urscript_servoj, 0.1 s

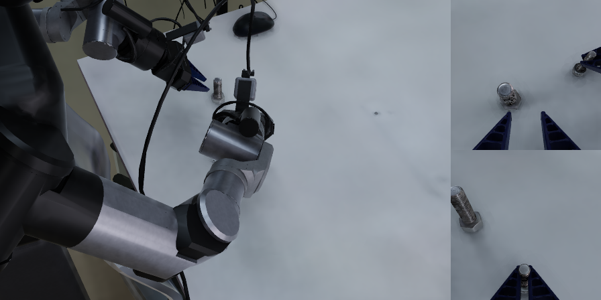R joints -50 -18 60 -62 -61 18 -109, 473 113 49, 45 71 -55, 85 -53 0, 9. L joints -2 36 -18 -117 16 54 68, 415 214 87, 69 -17 -70, -23 -97 1, 31. Camera 53 -634 1038, 27 55 -79, 90 -44 0
servoj([-0.8745, -0.3191, 1.0475, -1.0808, -1.0706, 0.3177, -1.9039]) # right
rq_move(234) # right
servoj([-0.0313, 0.6301, -0.3091, -2.0500, 0.2868, 0.9438, 1.1948]) # left
rq_move(179) # left

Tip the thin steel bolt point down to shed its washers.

servoj([-0.8582, -0.3633, 1.0106, -1.1709, -1.0454, 0.3720, -1.8309]) # right
rq_move(255) # right
servoj([-0.0239, 0.6479, -0.3416, -2.0509, 0.3165, 0.8772, 1.2418]) # left
rq_move(181) # left
